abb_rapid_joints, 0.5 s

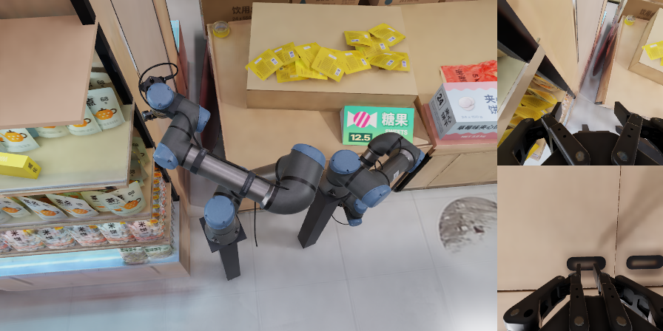R joints -160 -206 -99 -61 213 -6, 182 -514 471, 97 -22 -6, 22 98 0, 24. L joints -44 -53 -111 -85 71 40, 366 341 1340, 47 1 -88, 4 -100 0, 87. Camera -491 361 2463, 42 -18 -89, -39 -92 0
T_ROB_R: MoveAbsJ [-160.1,-206.2,-99.1,-61.3,212.8,-6.2], vmax, fine, tool0;
T_ROB_R: g_MoveTo 23.5;
T_ROB_L: MoveAbsJ [-44.1,-52.9,-111.0,-85.3,71.2,39.6], vmax, fine, tool0;
T_ROB_L: g_MoveTo 87.5;

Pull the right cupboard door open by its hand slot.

T_ROB_R: MoveAbsJ [-154.1,-206.7,-99.0,-59.9,218.7,-5.1], vmax, fine, tool0;
T_ROB_R: g_MoveTo 24.2;
